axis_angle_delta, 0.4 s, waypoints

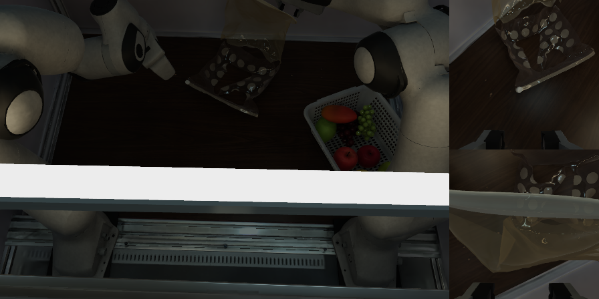R 638 -172 255, -1 2 -100, 43 90 1, 39. L 445 207 236, 22 -30 -93, -81 -59 0, 27. Camera -298 19 1150, 45 -1 -89, 3 -100 2

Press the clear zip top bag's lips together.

right position: -0.6 9.2 -0.3; rotation: -0.61 0.22 -0.76 1.2; gripper: 2.2
left gripper: 2.8
